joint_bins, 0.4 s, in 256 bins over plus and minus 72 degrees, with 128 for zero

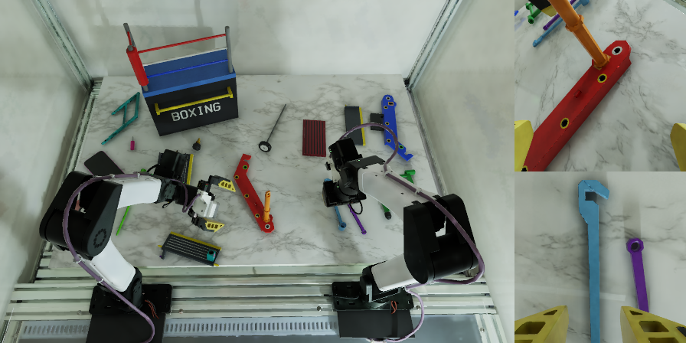R joints 16 84 46 -41 3 6, 260 -244 43, 20 0 -98, 15 -99 3, 33. L joints -18 95 38 -10 60 93, 226 71 68, -10 -89 -45, -84 32 -44, 92. Camera -170 -5 946, 50 -1 -87, -1 -100 1

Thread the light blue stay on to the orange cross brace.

128 132 126 134 128 128 88 128 128 128 128 128 128 253
